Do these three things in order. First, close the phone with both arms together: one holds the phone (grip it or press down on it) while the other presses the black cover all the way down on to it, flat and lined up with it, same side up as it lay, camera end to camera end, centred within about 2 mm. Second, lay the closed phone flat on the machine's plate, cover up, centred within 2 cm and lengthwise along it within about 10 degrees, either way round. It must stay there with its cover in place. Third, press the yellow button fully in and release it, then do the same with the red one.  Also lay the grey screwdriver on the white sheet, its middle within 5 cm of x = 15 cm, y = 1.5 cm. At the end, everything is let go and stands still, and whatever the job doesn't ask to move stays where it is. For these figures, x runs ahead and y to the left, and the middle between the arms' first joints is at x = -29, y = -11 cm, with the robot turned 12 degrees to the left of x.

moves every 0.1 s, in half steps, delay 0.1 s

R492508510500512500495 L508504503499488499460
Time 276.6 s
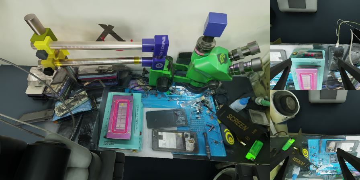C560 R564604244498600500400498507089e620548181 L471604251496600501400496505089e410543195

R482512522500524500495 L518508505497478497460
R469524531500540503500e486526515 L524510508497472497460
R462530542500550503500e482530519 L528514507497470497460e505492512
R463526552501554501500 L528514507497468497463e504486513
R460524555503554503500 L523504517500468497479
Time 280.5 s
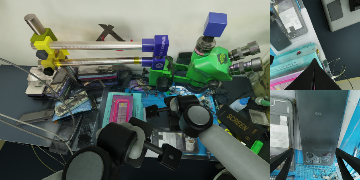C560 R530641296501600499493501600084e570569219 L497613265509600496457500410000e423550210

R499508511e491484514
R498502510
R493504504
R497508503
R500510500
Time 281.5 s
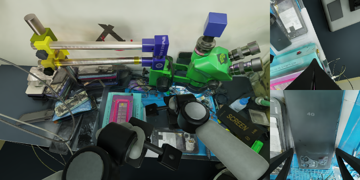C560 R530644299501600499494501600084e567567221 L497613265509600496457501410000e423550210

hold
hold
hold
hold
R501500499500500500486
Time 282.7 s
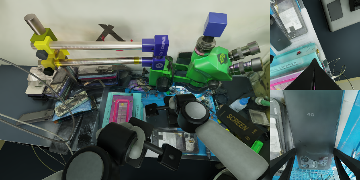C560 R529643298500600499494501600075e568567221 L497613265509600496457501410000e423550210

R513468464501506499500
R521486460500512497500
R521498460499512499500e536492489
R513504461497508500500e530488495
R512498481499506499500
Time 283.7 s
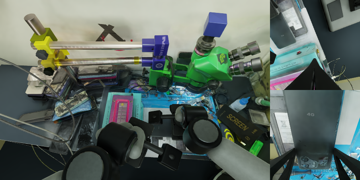C560 R531638286499600500506500600075e579567216 L497613265509600496457501410000e423550210

R510498491
R509496495503504497500
R507498493501504499500
R506500495
R504500499
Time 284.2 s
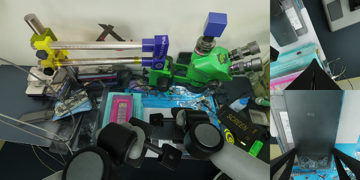C560 R532638284500600500509500600075e581566216 L497613265509600496457501410000e423550210

hold
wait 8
R505504488
R506506476
R505506482
R504508483
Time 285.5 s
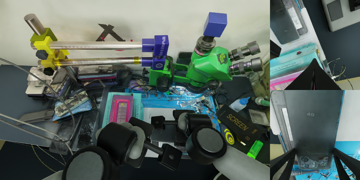C560 R534638282501600500509500600075e583566215 L497613265509600496457501410000e423550210

R502504485
R501504483500502500500
R501504486
R501502489e507492502
R500502492e507490502
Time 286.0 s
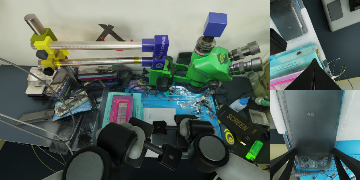C560 R534640278501600500510500599075e584567213 L497613265509600496457501410000e423550210

R502500493
R503498495
R502502490
R499502493
R497500497
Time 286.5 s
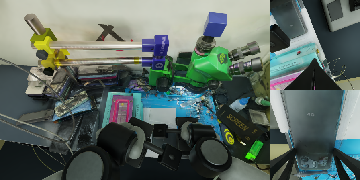C560 R535640276501600501510499599075e586566212 L497613265509600496457501410000e423550210

R495500497
R495500497
R495500497
R497500497
hold
hold
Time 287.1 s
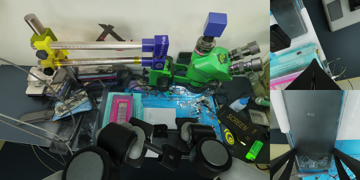C560 R535640276501600500510500599075e586566212 L497613265509600496457501410000e423550210

hold
hold
R499500499
R497502497
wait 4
R500498500500500500516
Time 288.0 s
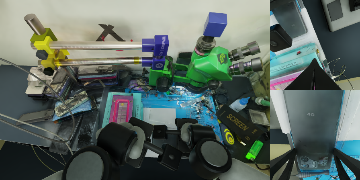C560 R535641275501600500510500599075e586566212 L497613265509600496457501410000e423550210

R500498500500500500516
R500500500500500500510
hold
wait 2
R506500500502498514500
R511500501503498527500
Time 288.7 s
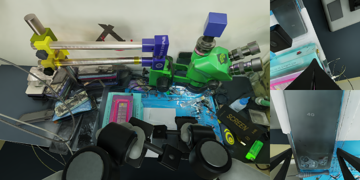C560 R534640275498600500509500600089e587566211 L497613265509600496457500410000e423549210

R530504500502502538500
R534506496502500547500 Le498472510
R532508490502500550500 L522508504507500496500e508482515
R530510489503500548500 L542510516516498494500
R523508490503498548500 L574524517523498490500
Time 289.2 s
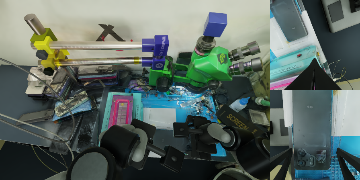C560 R539640276460592504509500600089e597572197 L500614266510599499458504410000e425549212

R523506493503500545500 L596538511525498486500
R520510495501502531500 L594546509521498487500
R517514495499500520500 L581548513518498490500
R506508500499500511500 L564552515510500493500
R508510503 L550558514
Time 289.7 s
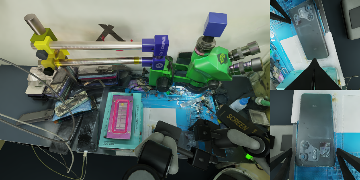C560 R543641274435576504507501600089e600576188 L519624271519596519462525411000e436561215

R500504503 L535548512
R498502504 L529532506
R500500506 L517514501
R501500504 L507506499
L504502499
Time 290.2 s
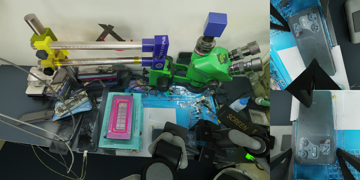C560 R543642274434575504508501600089e600576188 L525633273520596518462525411000e443568216

R501500504 L504502499
hold
L501504499
hold
hold
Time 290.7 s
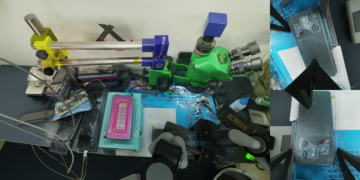C560 R543642274434575504508501600089e599577188 L526633273520596519462525411000e443568216

hold
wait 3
R500500500501500499483 L500512497
R500500500501500499483 L502526496
R500500500500500500491 L502528496
R501502499500498500493 L505526493
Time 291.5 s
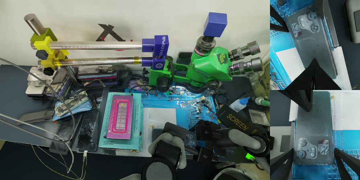C560 R543642275434575505508501600080e599577188 L525636273520596519461526411000e444568216

R501500499500498500493 L503518497
R500500500500500500493 L503514497
L501514499
L501514501
L501508499
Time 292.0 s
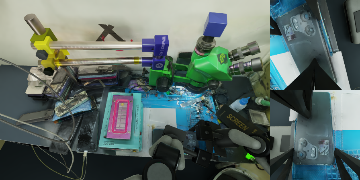C560 R543642275434575505508500600080e599577188 L526640273520596519461526412000e445570215

L500508497
L500494500
L500484500
L499478501
L499472501
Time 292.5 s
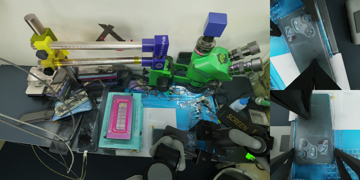C560 R544642275434575505508500600080e599577188 L527640273521596519461526412000e445570215

L496484501
L494494500
L495500497
L495500497
hold
hold
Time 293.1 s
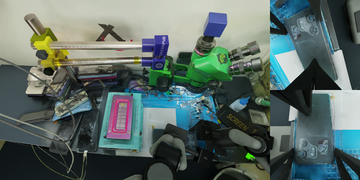C560 R544642275434575505508500600080e599577188 L527637273520596520461527412000e444569215

hold
hold
hold
hold
R500500500500500500514 L500500500500500500540
R500500500500500500511 L500500500500500500540
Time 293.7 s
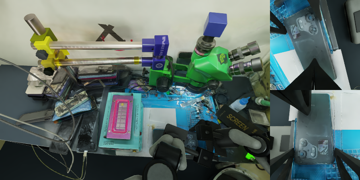C560 R544642275434575505508500600081e599577188 L526637273520596519461526412005e444569215

R500500500500500500508 L500500500500500500540
L500500500500500500540
L500500500500500500540
L500500500500500500532
L500500500500500500515
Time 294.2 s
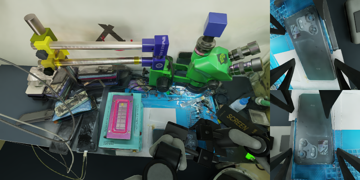C560 R544642275434575505508500600088e599577188 L526637273520596519461526412080e444569215

L500500500500500500505
hold
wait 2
R514478498
R527454497
R558440496501494489500 L503494503497494503500
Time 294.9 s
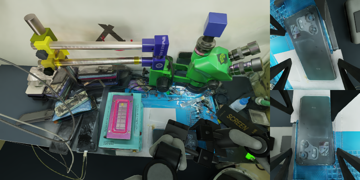C560 R543640274433574505508501600088e601575188 L526637273520596519461526412089e445569216

R584440495501488477500 L505486506493488507500
R598438492501484472500 L512488511491484508500
R605438494503482470500 L515494514490482509500
R598446492501482472500 L514502512485480511500
R587450492501482475500 L516500512487478509500
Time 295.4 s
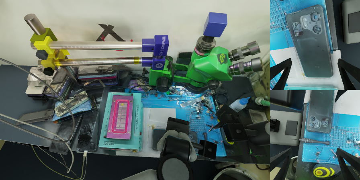C560 R564626271448585497495500600088e611562186 L527636274511599512472515405089e451568220

R558462493502488482500 L518498517488478511500
R541472498502494487500 L518498514488480511500
R517486498500496494500 L516498512491482508500
R507492502 L515498511493486507500
R504492504 L508500506496492504500
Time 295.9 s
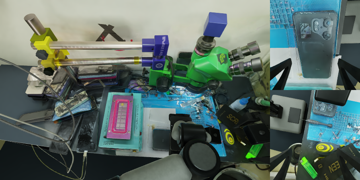C560 R575620270458591494488501599088e616554186 L529636276501600501490501401089e463567225

R503494503 L504496504
R503494503 L501498504
R503496503
R503496503
R501496501
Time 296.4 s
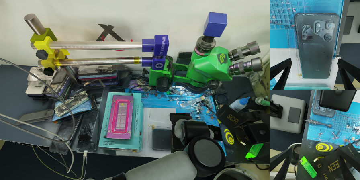C560 R575619270458591494488501599088e616554186 L530636276500600500492500400089e465567226

hold
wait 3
L503512497
L503524495
L503528492
L503526495
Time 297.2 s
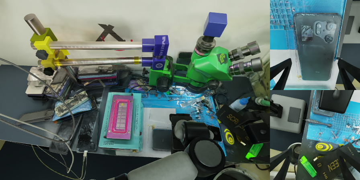C560 R575619270459591494488501599088e616553186 L530639276499600500493500400089e466567226

L503520500
L503516500
L503510506
L504504513
L503500516
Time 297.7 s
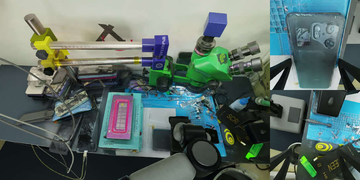C560 R575619270459591494488501599088e616553186 L530643276499600499493499400089e467569225

L504500510
L503502506e501492507
L503502503e500492506
L501502501
L503508500
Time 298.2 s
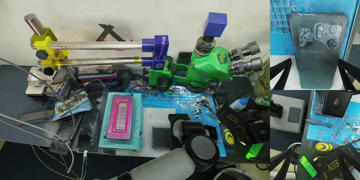C560 R575619270459591494488501599088e616553186 L530643278499600500493500400089e468568225

L501508499
L501504499
hold
hold
L503502497
L503502497
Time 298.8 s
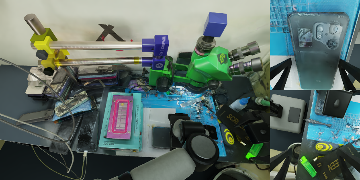C560 R575619270459591494488501599088e616553186 L530643279499600501493501400089e469568226

hold
hold
hold
R500500500500500500460 L500500500500500500483
R500500500500500500460 L500500500500500500483
R500500500500500500460 L500500500500500500492
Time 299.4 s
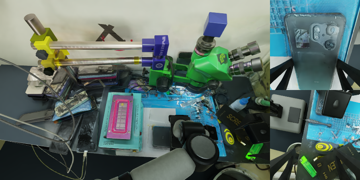C560 R575619270459591494488501599065e616553186 L531644278499600500493500400080e469569225

R500500500500500500467 L500500500500500500493
R500500500500500500483 L500500500500500500493
R500500500500500500495 L500500500500500500493
hold
hold
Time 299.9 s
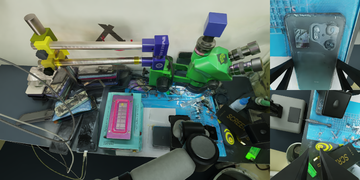C560 R575619270459591494488501599020e616553186 L531644278499600500493500400080e468568226

hold
L496474498500510500490
L495448497500520500490
L490412501500532500504
L487390506503540500500
R496504498503486497500 L477384510504544502490
R490506498506474495500 L466392510503544503490e438406521
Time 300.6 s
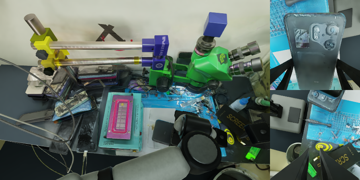C560 R575619270459591494486500599020e616553186 L530626277501600500467500406080e458559229

R485512498512462489500e493494519 L453424510500546503504e439412510
R471518494512450489500e490498525 L445444523504548502500
R470516497513446488500 L436468528504548502490
R473512503515446487500 L432482526501548501490
R468514497513446488500 L429488529503548500504
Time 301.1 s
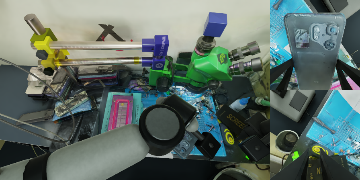C560 R572621270473596490448494585020e614553190 L519613278500600499428499431080e444543229

R466518495512446489500 L426492532503546500500e469456490
R469518496513446488500e484494530 L423494531501546501490e478458493
R468516497513446488500e486490532 L427490533504548502490
R472510501515446487500 L430490533503548500504
R473510506516446488500 L427490533503548500500
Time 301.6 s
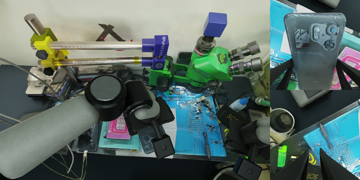C560 R566625268490599491413496549020e610554197 L502612283500600499404500471080e438535227

R470516500512446489500 L433492530504544502490
R472520496512448489500 L443492527504542502490
R466530495509466495500e482512516 L446496524503526500504
R461540495504484499500e479520513 L452498524501510499500
R465544494500494500500 L458504519500504500490
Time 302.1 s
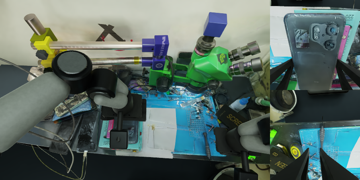C560 R561630268501600500401501512020e606556201 L485612289500600500400500505080e438534228

R473546494 L461508514
R481534490 L484504506501500499504
R485516492 L495498507
R489506497 L498496507503498500490
R490504498 L497494508
